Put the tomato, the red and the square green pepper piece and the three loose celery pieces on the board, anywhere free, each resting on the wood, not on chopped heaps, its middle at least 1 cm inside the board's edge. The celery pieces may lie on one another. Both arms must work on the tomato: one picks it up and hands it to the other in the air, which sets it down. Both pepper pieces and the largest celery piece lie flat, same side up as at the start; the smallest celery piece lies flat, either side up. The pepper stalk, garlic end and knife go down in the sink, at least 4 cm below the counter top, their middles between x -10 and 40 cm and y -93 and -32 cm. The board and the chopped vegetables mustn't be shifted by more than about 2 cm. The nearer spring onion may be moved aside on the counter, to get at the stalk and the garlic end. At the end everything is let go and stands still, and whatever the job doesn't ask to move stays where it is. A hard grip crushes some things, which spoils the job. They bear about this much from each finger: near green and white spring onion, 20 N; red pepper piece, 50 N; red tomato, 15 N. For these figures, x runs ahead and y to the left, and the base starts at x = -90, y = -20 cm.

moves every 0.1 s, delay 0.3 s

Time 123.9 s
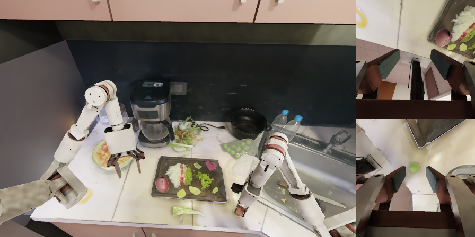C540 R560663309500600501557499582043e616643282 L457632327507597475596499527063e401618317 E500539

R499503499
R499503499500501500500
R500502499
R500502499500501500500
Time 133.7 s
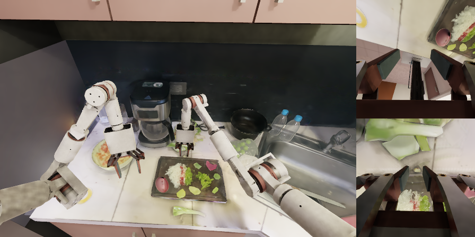C540 R509669377500600500600500491029e558613309 L457632327507597475596499527063e401618317 E500539

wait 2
R501503501e500501500
R502509501e501503499
R502511500e502503498
R501506500e501502499
hold
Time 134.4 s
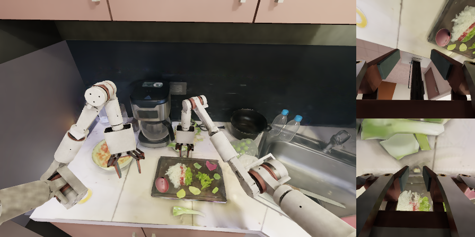C540 R510670377500600501600500491029e558614309 L457632327507597475596499527063e401618317 E500539

hold
hold
hold
R500500500500500500495
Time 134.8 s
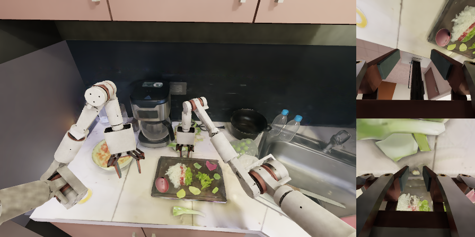C540 R510672378500600501600500491029e559614309 L457632327507597475596499527063e401618317 E500539

R500500500500500500495
R500500500500500500491
R500501500500500500491
R500501500500500500491
R500500500500500500491
R500500499500500500491
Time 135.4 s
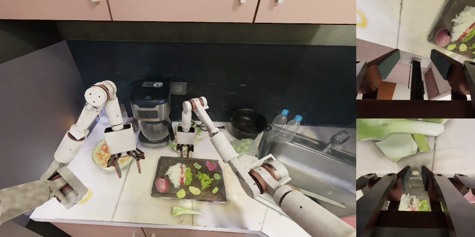C540 R510672378500600501600500491022e559614309 L457632327507597475596499527063e401618317 E500539

R500501500500500500493
R500501500500500500493
R500500500500500500495
R500500500500501500495
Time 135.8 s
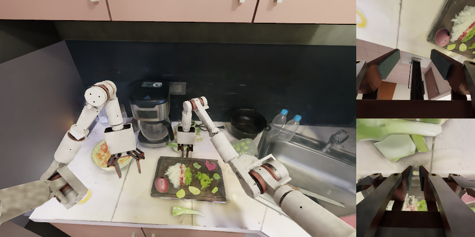C540 R511671378500600501600500491015e559614309 L457632327507597475596499527063e401618317 E500539

R500501500500500500505
hold
hold
hold
